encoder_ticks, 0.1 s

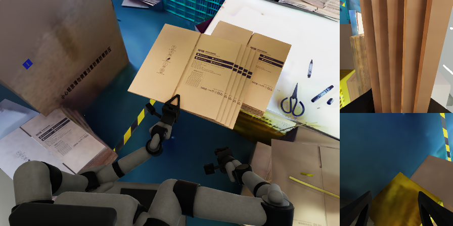R joints 30 107 -10 -115 -24 -7 5, 313 -381 342, 52 25 -82, 74 35 58, 57. L joints 1 -3 -57 -92 85 -37 6, 497 -174 552, 94 -33 0, 0 0 100, 28. Camera 3 -196 1415, 44 5 -90, 6 -100 -3
2395,3263,1939,735,1779,1965,2100,57,2056,2010,1402,997,3011,1631,2119,28

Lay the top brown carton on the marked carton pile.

2396,3263,1936,735,1781,1964,2099,57,2073,2093,1404,910,3010,1613,2139,0
